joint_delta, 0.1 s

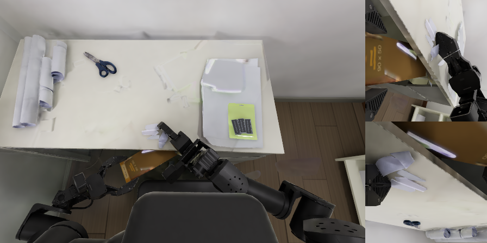R joints -5 -32 60 -125 76 20 41, 355 97 13, 62 60 -50, 33 39 86, 0. L joints 61 35 17 -117 20 -17 -46, 192 205 -28, 50 -77 -39, -83 -56 5, 91. Camera 147 9 724, 30 0 -95, 1 -100 0

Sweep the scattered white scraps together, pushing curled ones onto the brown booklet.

R502500501500498500504500 L491522508517514492466480
